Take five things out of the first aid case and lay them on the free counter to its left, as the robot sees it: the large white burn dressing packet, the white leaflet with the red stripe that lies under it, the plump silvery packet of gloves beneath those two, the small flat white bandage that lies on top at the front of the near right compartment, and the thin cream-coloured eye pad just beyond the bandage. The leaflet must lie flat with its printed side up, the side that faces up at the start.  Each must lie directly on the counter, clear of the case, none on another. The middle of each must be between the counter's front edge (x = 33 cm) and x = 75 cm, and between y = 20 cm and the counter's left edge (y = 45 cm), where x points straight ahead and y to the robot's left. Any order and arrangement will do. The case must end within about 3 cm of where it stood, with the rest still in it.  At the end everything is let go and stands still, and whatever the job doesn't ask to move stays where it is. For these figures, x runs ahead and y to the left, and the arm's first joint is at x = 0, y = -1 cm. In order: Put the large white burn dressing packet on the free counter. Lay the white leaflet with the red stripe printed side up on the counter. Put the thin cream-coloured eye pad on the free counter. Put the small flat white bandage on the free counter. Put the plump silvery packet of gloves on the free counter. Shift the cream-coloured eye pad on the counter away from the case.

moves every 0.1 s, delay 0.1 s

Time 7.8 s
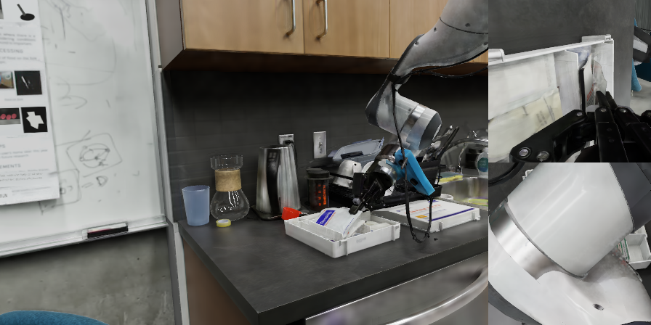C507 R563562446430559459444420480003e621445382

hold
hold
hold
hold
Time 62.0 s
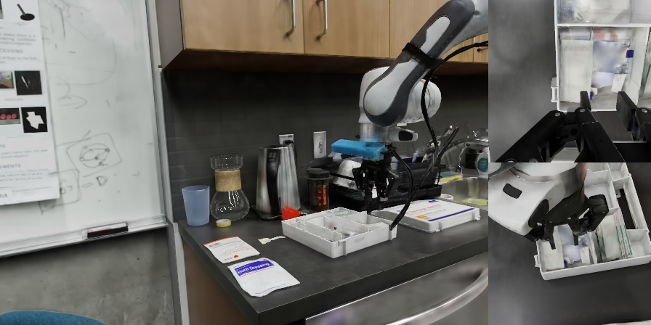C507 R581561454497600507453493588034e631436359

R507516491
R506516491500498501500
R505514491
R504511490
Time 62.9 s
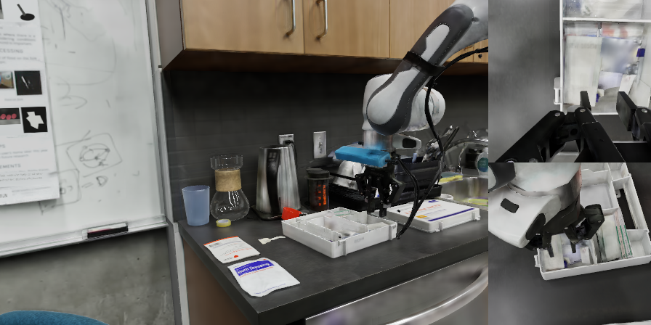C507 R583565453497600507452492587034e630436360

R501503493
R499500495
R498498497
R497497498
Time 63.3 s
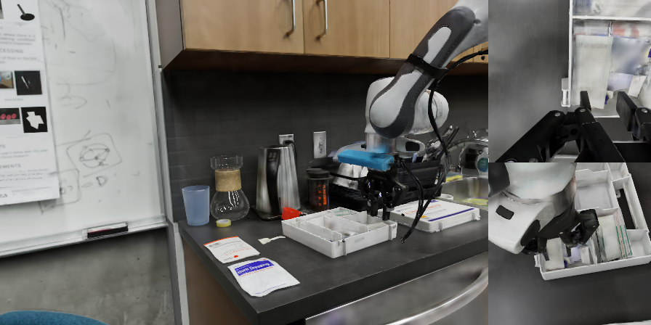C507 R584567451497600507452493587034e630436360

R498497499
R499498499
hold
hold
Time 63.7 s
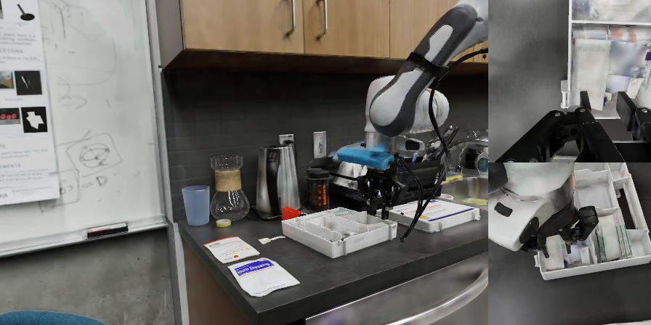C507 R583566451496600507452492587034e631436360

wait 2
R500504500
R500507501
R500510501
R500512503
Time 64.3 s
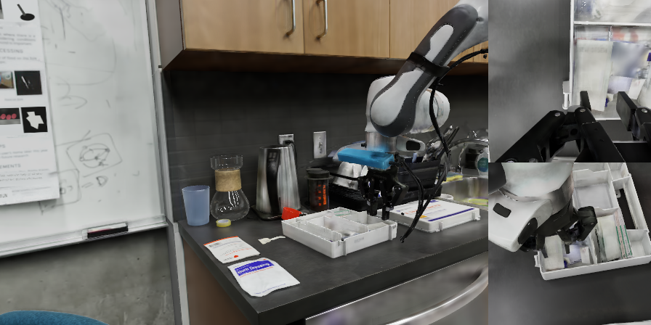C507 R583567451496600507452492587034e631436360

R500514504
R499515505
R499513506
R499510506
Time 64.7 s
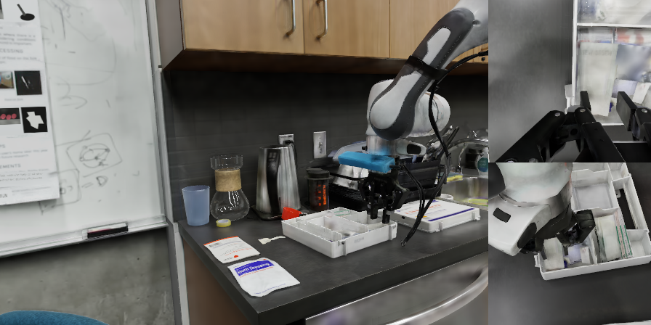C507 R583569450495600506452493587034e630436361

R500507506
R500505506
R500504506
R500504505
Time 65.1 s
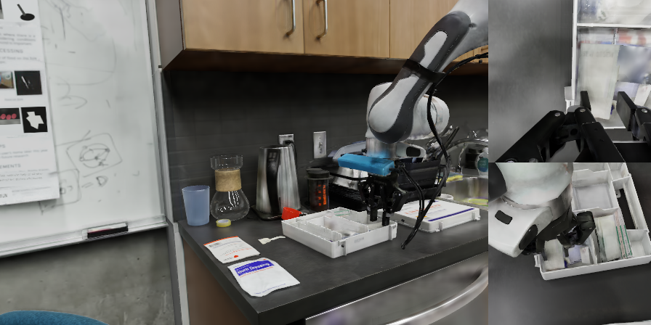C507 R583570450496600506452493587034e629437361

R500503505
R500502504
R500502503
R500502502
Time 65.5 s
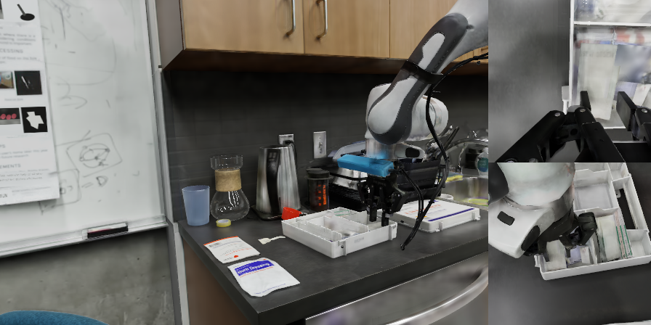C507 R583571451496600507452492587034e628437362

hold
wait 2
R499503501
R498504503
R497504505
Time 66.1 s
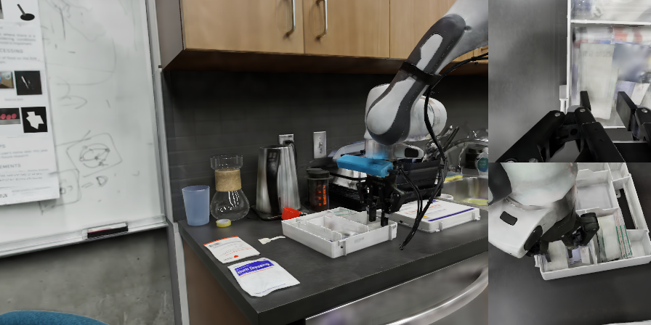C507 R583571452496600507452492587034e627437362

R496503507
R496503508
R495502509
R495502508
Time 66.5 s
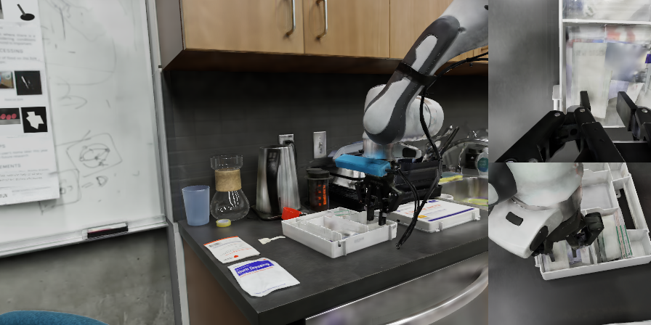C507 R582571454496600507452492587034e625437363

R495502508
R496502505
R497502502
R498502499
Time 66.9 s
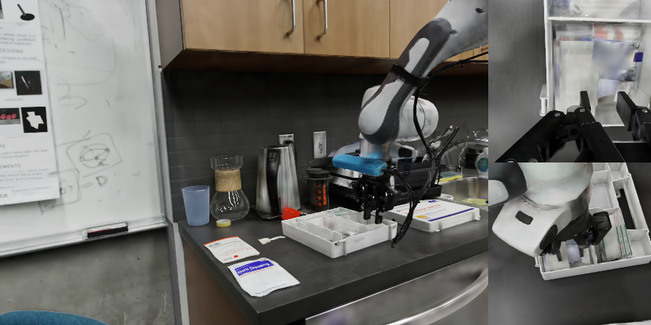C507 R581571456496600508452491587034e623438364

R499502498
R499502497
R499502497
R499502497
R499502497
R499502497
R499502497
R499502497
R499502497
R499502497
R499493497
R499485497
R499476496
R500468496
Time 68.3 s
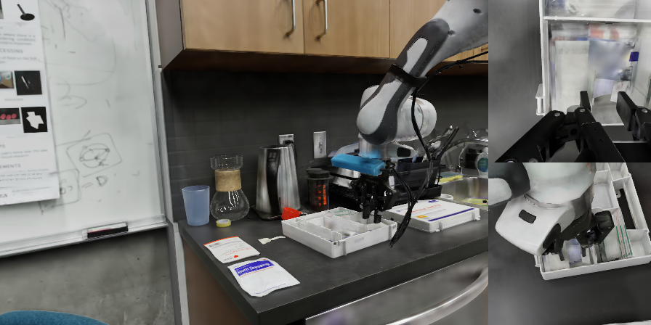C507 R580570457496600508452491587034e623438365

R500471495
R501475493
R504485488497502499500
R508492484496502498500
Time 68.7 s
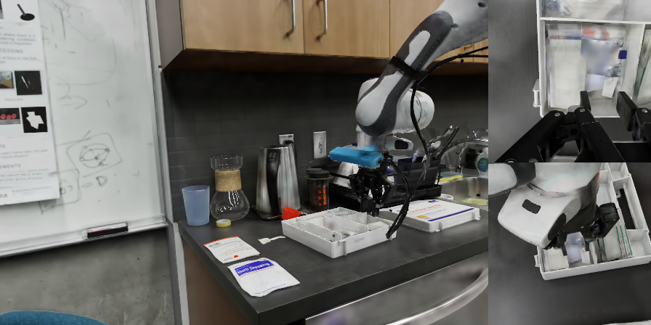C507 R580566458496600507451492587034e625437364

R509496482496502497500
R508495485497502498500
R508496485497501498500
R508496485497501498500
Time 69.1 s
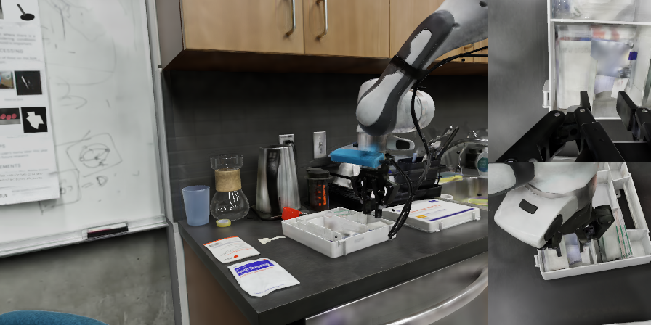C507 R581567456497600504451495587034e625437363

R508496484497501498500
R508497484497501498500
R509497484497501498500
R508496486497501498500
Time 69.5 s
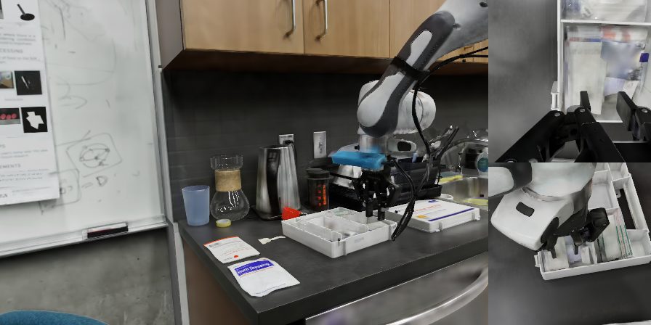C507 R582568453499600502451497587034e625437363

R507494488
R506492490
R505492491
R505492492
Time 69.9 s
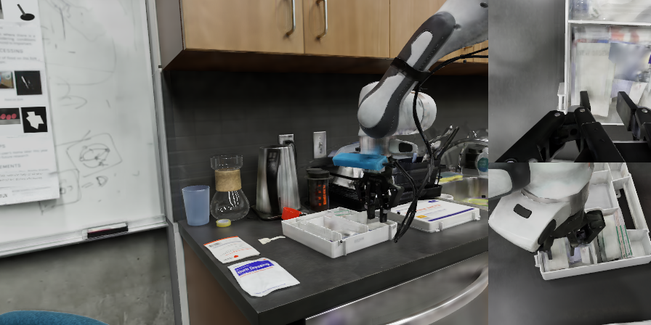C507 R582569452499600501451499587034e625437363

R505492492
R504491493
R503492494
R502494496
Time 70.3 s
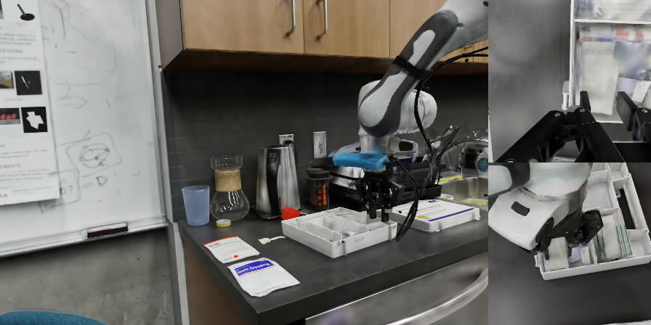C507 R583568451501600500451500587034e626437363

R501497497
hold
hold
R499502501
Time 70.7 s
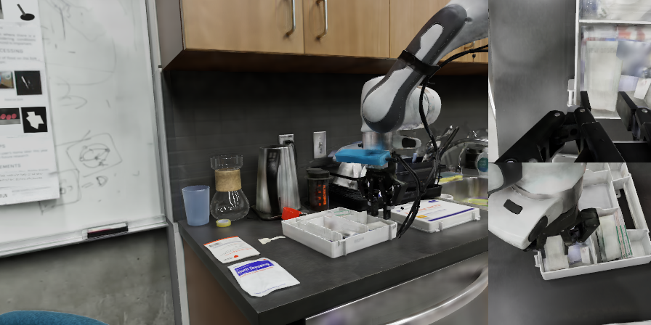C507 R584566450500600500452500588034e629436361

R499502502
R499502502
R500502502
R500502502
R500502502
R500502502
R500502502
R499501503
R499500503
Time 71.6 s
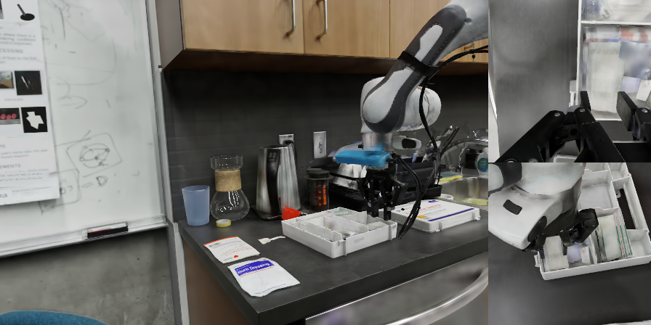C507 R584567449500600499452501588034e628437361

R499499503
R498499503
R499499503
R499500502
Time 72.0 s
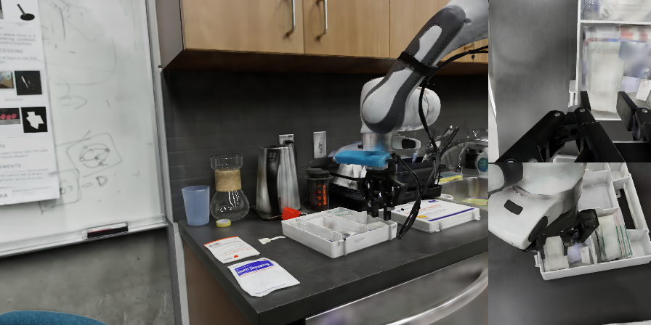C507 R584567450500600500452501588034e628437361

hold
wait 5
R499503500
R500506500
R500507499
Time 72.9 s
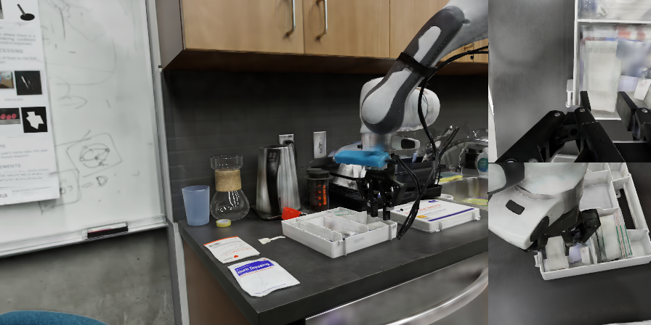C507 R584567450500600500452500588034e628437362

R500508499
R499508498
R499508498
R498509497
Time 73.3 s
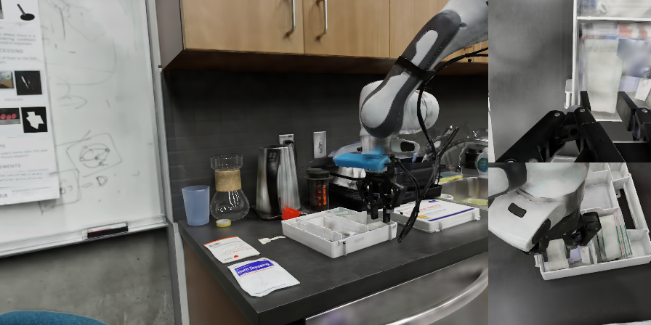C507 R584569451501600501452500588034e626437363

R498509497
R498509496
R498507496
R498505496
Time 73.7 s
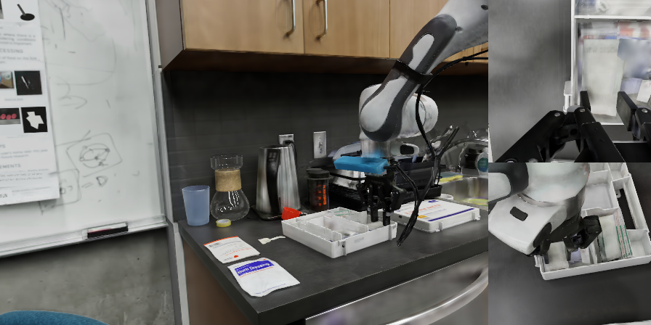C507 R584571451502600501453500588034e625437364

R498503496
R498502496
R498502496
R498502496
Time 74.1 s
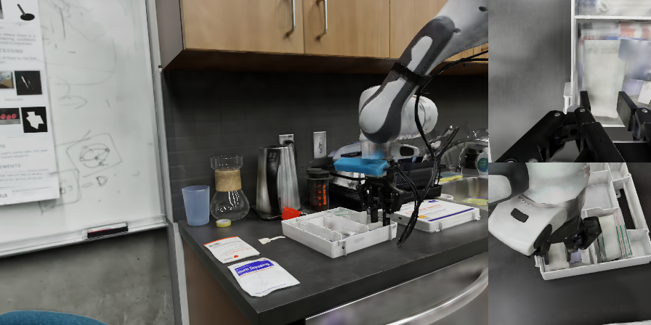C507 R584572451501600500453500588034e624438364

R499501496
R500501497
R500501497
R500501497
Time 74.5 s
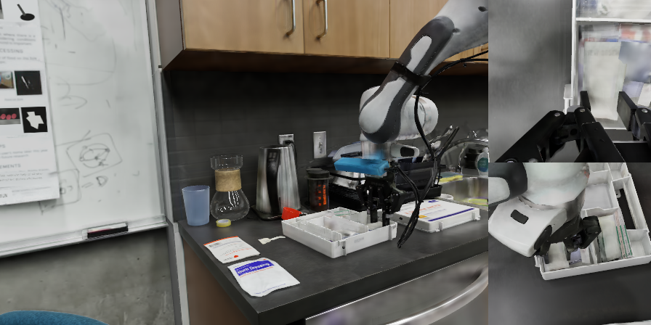C507 R584572451500600500452500588034e624438364

R500501497
R500500497
R500500497
R500500497
R500500497
R500500497
R501501497
R501501498
hold
R501501499500500500466
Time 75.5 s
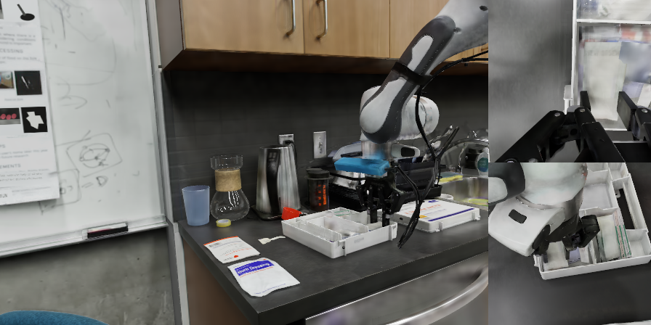C507 R583572450500600500452500587034e624437364

R501501499500500500466
R501501499500500500468
R501501501500500499473
R501501502500500499473
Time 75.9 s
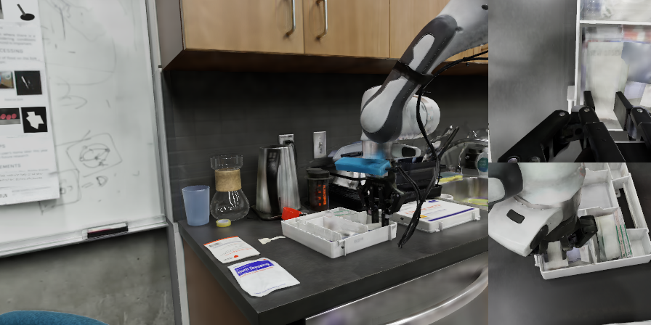C507 R583572450499600500452500587027e625437363

R501501502500500499473
R501501502
R501501502
R501501502
R501501502
R501489502
R501477501
R501465501
R501453502
R501457504
R501465505
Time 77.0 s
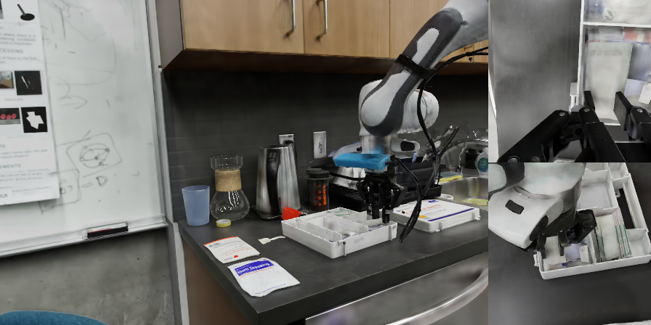C507 R583569449501600499451502587027e627437362

R502476505
R502484505
R502487505
R502488505
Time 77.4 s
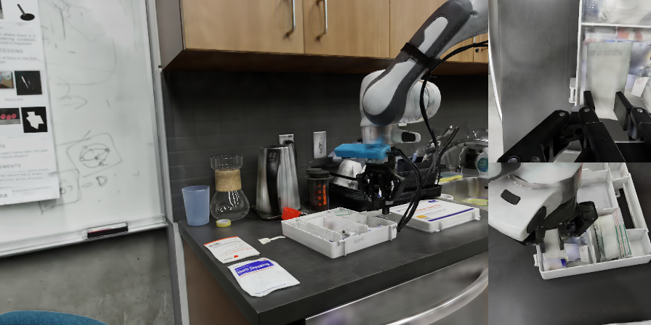C507 R583563449500600499451501587027e631436359

R501488505
R501490504
R500493502
R500497500
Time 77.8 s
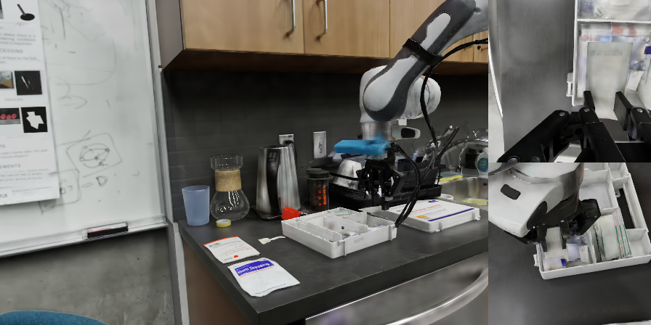C507 R584560450500600500452500587027e632436359

hold
R500502499
R500503500
R500503500
R500503500
R500503500
R500503500
R500503500
R500502500
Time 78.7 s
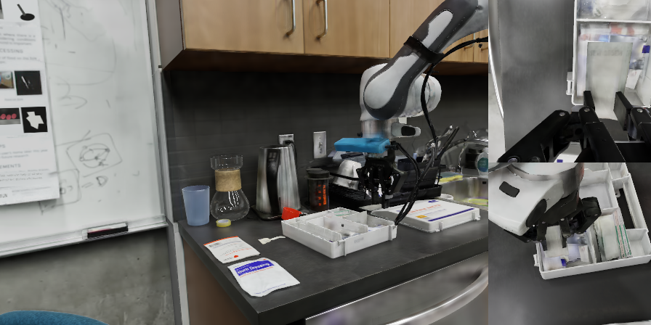C507 R584559450500600500452500588027e633436358

hold
hold
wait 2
R484500499501501501490
R469499497
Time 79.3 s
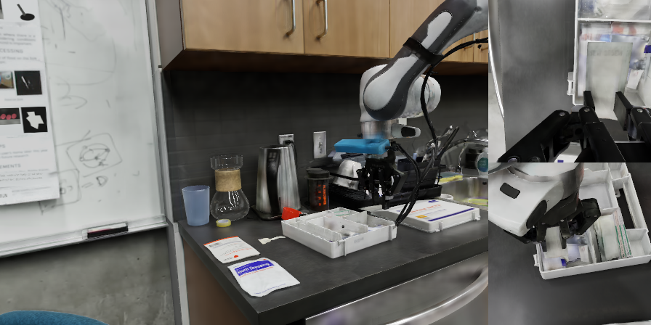C507 R584560450501600500452501587027e632436359

R456499495501502501490
R447499495500503501490
R444500497500503501490
R444500499500504501490
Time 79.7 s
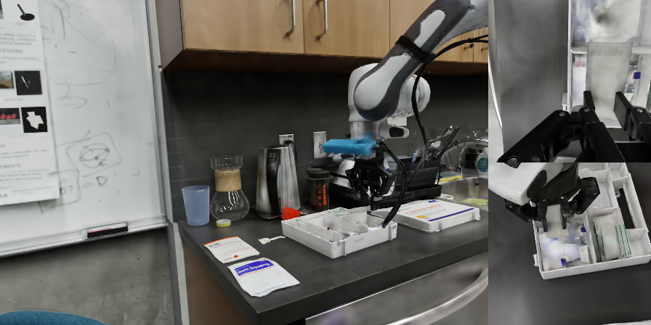C507 R575559447501600501452500588027e630436359

R445501500499504500490
R445500499499504500490
R445500499499504500490
R446499498499504500490
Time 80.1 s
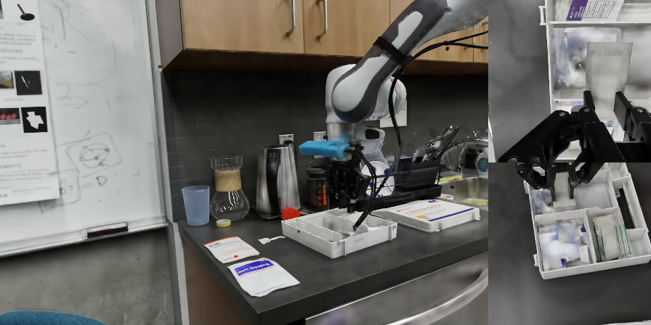C507 R560559446500600501454499589027e623437361

R446499497498504500490
R446498497498503500490
R446498497498503500490
R445499497498504500490
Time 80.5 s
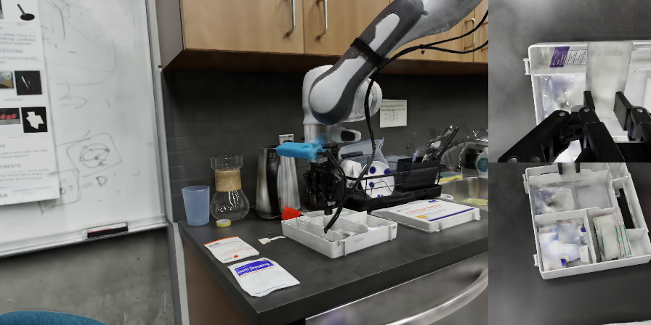C507 R545559444500600502456498590027e615439363

R445499496498504500490
R448509497498504500490
R451518497498504499490
R458523499498504499490
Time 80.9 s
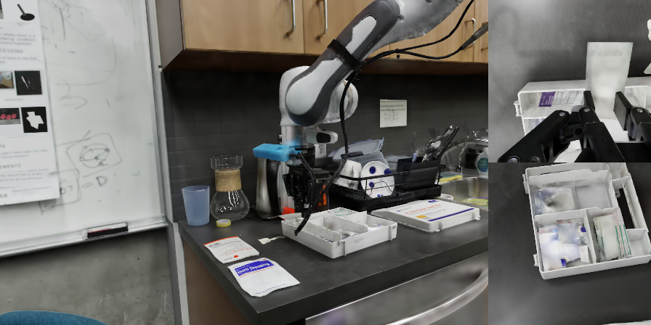C507 R529560441500600502458498591027e606442365

R470529501498504499490
R480529503499503500490
R487527505499503501490
R490523505500503502490
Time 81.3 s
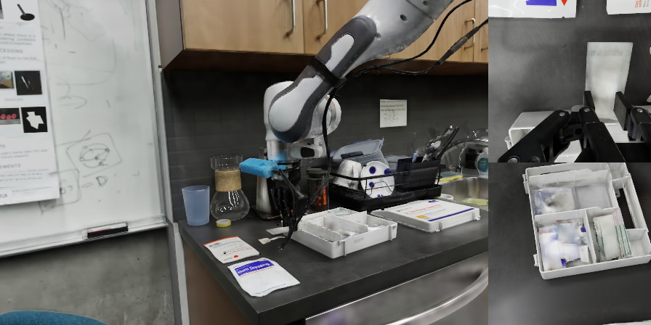C507 R523567440502600501460500592027e598446367

R491518504500503502490
R491513504500502502490
R491509503500502502490
R491507503500502503490
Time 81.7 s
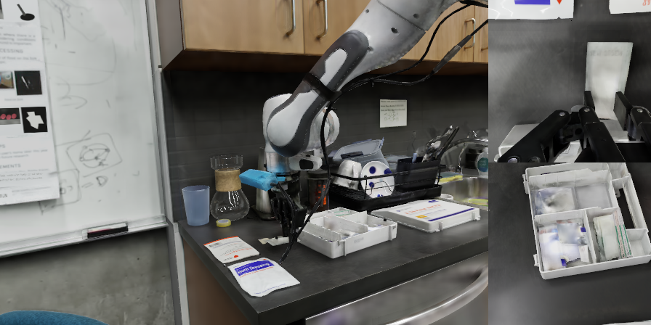C507 R522575440503600500461501592027e595449369

R491507503500502503490
R492508503500502503490
R493509503
R493508503
